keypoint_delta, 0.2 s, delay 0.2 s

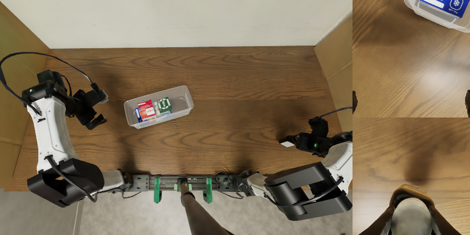R 503 701 137, 3 92 39, 98 5 -18, 29. L -329 636 236, 16 96 21, 65 5 -76, 94. Camera 838, -1 95 32, 100 1 0

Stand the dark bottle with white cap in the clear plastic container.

R439459526512499504501496507 L500500500503500497497500504
